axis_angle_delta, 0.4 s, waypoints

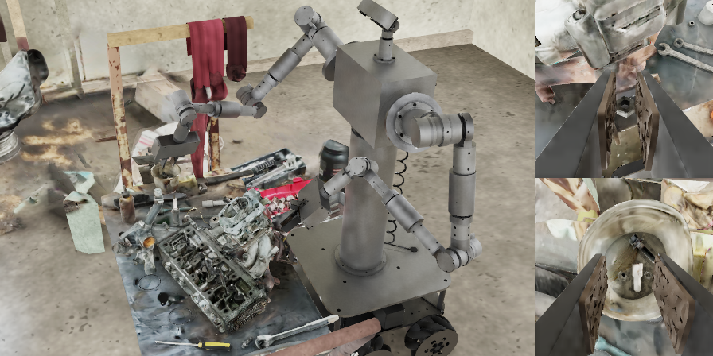R 575 -363 137, 21 -48 -85, -98 -17 -14, 29. L 314 134 150, 64 -23 -74, -32 -95 2, 12. Camera 869 1469 1317, -29 -77 -56, -94 35 0

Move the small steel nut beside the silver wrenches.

right position: 0.0 0.0 0.0; rotation: 0.12 -0.99 -0.04 0.7; gripper: 2.8
left position: -0.1 -11.7 -3.0; rotation: 0.35 0.50 -0.79 8.0; gripper: 0.0
